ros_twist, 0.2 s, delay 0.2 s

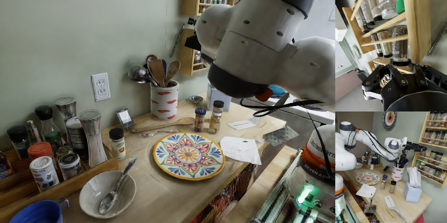R 650 -204 441, 70 -72 1, 69 67 26, 50. Camera 24 616 467, 64 -62 -46, -69 -73 3

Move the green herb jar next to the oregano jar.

twist: {linear: {x: -0.013, y: 0.002, z: -0.002}, angular: {x: -0.02, y: -0.21, z: -0.04}}
gripper: {position: 0.010}
